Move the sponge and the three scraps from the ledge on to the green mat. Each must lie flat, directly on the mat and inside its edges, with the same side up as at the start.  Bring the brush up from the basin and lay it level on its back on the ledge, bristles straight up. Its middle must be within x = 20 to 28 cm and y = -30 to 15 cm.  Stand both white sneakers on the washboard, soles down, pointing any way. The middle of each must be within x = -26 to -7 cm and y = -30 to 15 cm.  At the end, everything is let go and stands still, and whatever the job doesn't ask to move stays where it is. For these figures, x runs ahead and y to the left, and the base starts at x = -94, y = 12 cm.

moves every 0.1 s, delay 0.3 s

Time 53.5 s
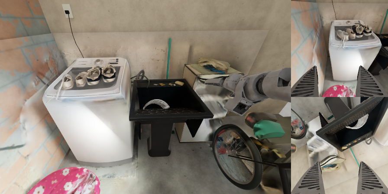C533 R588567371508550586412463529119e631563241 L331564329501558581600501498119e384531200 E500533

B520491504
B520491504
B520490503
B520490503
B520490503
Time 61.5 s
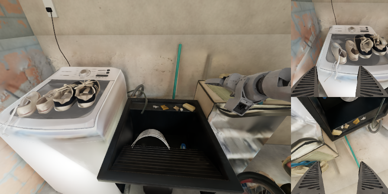C533 R585572370509550586412463531119e627568240 L327569332502558581600501497119e379536202 E500533

B520491503
B520490503
B520490503
B521490503
B521490503
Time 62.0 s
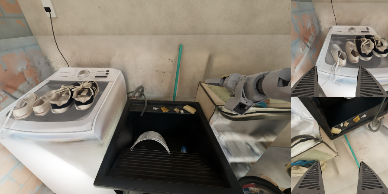C532 R586568376509550586412463530119e628564246 L328565338502558581600501497119e380532208 E500533

B521490503
B520490504
B520490504
B520491503
B520491503
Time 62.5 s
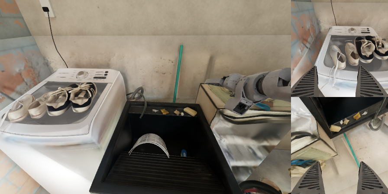C534 R586568375509550586412463530119e629564245 L329565335501558581600501498119e381532205 E500533

B520491503
B520490503
B520490504
B520490503
B520490503
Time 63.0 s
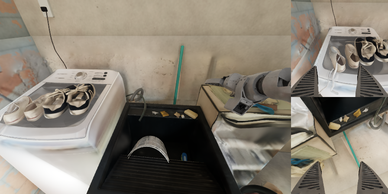C532 R588568375508550586412463530119e631563245 L331564334501558581600501498119e384532204 E500533

B520490503
B520490503
B520490504
B520491504
B520491503
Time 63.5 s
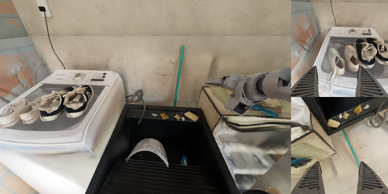C533 R587568373508550586412463530119e630563243 L330564333501558581600501498119e383531203 E500533

B520491503
B520490503
B520490503
B520490504
B520490504
